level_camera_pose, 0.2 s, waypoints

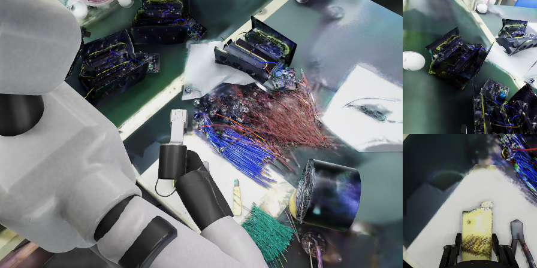R -56 950 426, 2 94 34, 100 0 -6, 47. L -368 828 840, 72 63 30, 53 -21 -82, 30. Camera 973, 0 87 49, 100 0 0
R486738357502594534600500494047 L408707460572563530553479418030

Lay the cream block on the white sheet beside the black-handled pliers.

R486738357502594534600500495060
